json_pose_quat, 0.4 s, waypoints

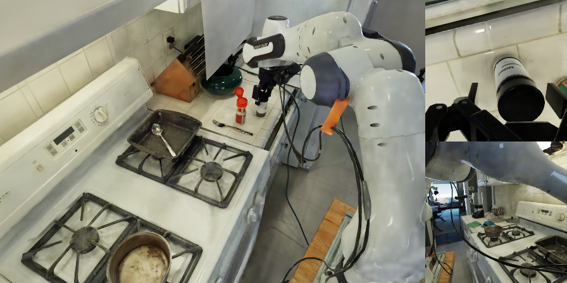R 551 -481 78, 1 0 -100, 7 100 1, 81. Camera 151 396 783, 43 -56 -71, -79 -61 0
{"arm": {"position": [0.551, -0.481, 0.078], "rotation": [0.004, 0.034, 0.999, 0.003], "gripper": 0.081}}

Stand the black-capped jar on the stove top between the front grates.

{"arm": {"position": [0.548, -0.477, 0.075], "rotation": [-0.002, 0.037, 0.999, 0.002], "gripper": 0.021}}
